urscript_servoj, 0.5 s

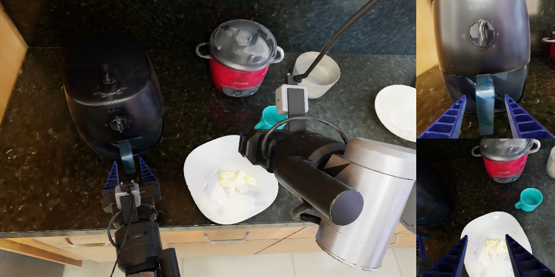R joints -80 -76 34 -137 -72 89 -9, 412 -145 265, 72 16 -68, 7 -99 -15, 55. L joints -22 27 -61 -125 -63 89 19, 421 125 119, 98 20 -2, 20 -98 -6, 55. Camera 147 2 741, 47 -10 -88, -5 -100 8
servoj([-1.3997, -1.3178, 0.5905, -2.3927, -1.2645, 1.5592, -0.1578]) # right
rq_move(120) # right
servoj([-0.3773, 0.4719, -1.0568, -2.1880, -1.1005, 1.5602, 0.3229]) # left
rq_move(119) # left

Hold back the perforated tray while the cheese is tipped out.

rq_move(123) # right
servoj([-0.3310, 0.4989, -1.0580, -2.2561, -1.1144, 1.5217, 0.3523]) # left
rq_move(116) # left
